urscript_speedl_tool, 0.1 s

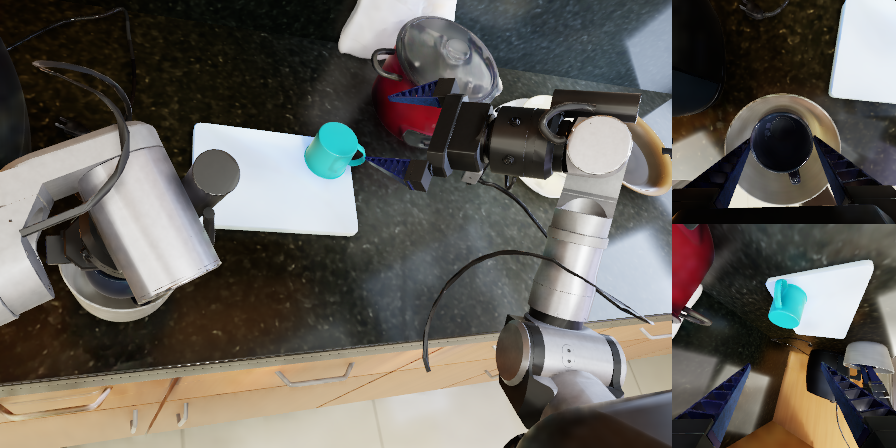R 281 533 481, -66 65 38, -26 27 -93, 103. L -31 627 273, -8 94 33, 97 -1 24, 90. Camera 701, 32 82 48, 93 -36 0

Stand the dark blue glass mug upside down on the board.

speedl(in_tool([0.022, 0.009, -0.050, 0.02, -0.05, -0.32]), a=5) # right
rq_move(0) # right
speedl(in_tool([-0.011, 0.003, 0.018, 0.00, 0.00, 0.00]), a=5) # left
rq_move(35) # left
